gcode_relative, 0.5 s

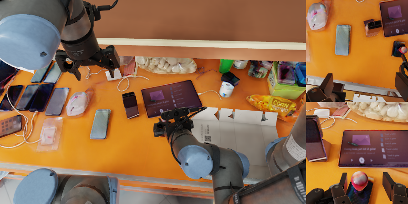R 323 25 101, 77 27 -57, 34 -94 1, 55. L 284 226 358, 16 3 -99, 17 -99 0, 88. Camera -111 3 769, 61 10 -79, 11 -99 -5

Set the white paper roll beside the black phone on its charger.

T1 G91 G1 X49.0 Y-81.1 Z12.6 A-0.7 B1.9 C-10.6 S77.8
